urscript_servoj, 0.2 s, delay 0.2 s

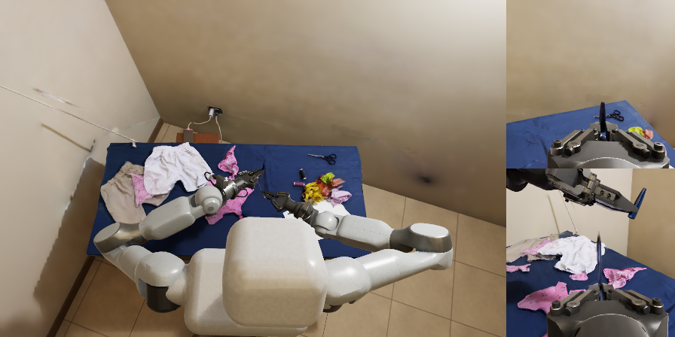R joints 6 17 -94 118 55 22 5, 368 -58 161, 49 79 -36, 84 -54 -5, 6. L joints 32 -43 26 -125 -80 24 -30, 435 -49 261, 60 -67 -43, -56 -74 38, 10. Camera 23 0 1356, 36 -1 -93, 2 -100 2
servoj([0.0970, 0.3029, -1.6363, 2.0574, 0.9584, 0.3784, 0.0821]) # right
rq_move(237) # right
servoj([0.5624, -0.7483, 0.4614, -2.1810, -1.3958, 0.4135, -0.5157]) # left
rq_move(227) # left

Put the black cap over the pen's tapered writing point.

servoj([0.0827, 0.2961, -1.6082, 2.0611, 1.4194, 0.3777, -0.0953]) # right
rq_move(255) # right
servoj([0.5654, -0.7320, 0.4993, -2.1816, -1.3739, 0.3778, -0.5076]) # left
rq_move(255) # left
